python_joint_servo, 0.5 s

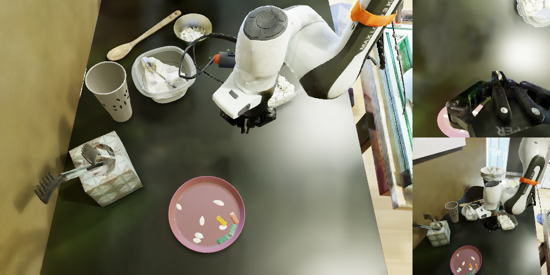R joints -6 26 19 -136 -21 160 -59, 473 140 89, 0 1 -100, -100 0 0, 9. Camera 537 537 817, 4 -45 -89, -100 -8 0
arm.servo_j([-0.100, 0.455, 0.325, -2.379, -0.374, 2.797, -1.030])
arm.gripper.move(0.009)

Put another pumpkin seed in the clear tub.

arm.servo_j([-0.297, 0.274, 0.377, -2.595, -0.298, 2.847, -1.233])
arm.gripper.move(0.000)
